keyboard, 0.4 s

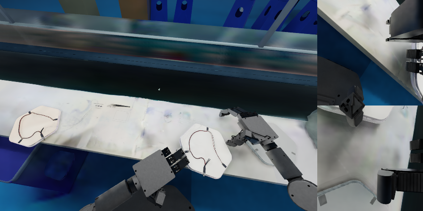R 350 571 242, -32 95 7, -33 -5 -94, 118, tips -57 -34 150, -103 -169 146, -78 -190 142, -6 -90 64. L 39 558 71, 10 99 1, 55 -6 83, 115, tips -62 49 146, -85 176 130, -61 198 127, -11 105 33. Camera 623, 1 83 56, 100 -1 0

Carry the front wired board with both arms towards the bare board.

R> d76 s25 e5 j3 z6 thumb 0 -1 0 L> d66 r16 w3 e5 j3 z9 index 1 -1 0 middle 1 -1 0
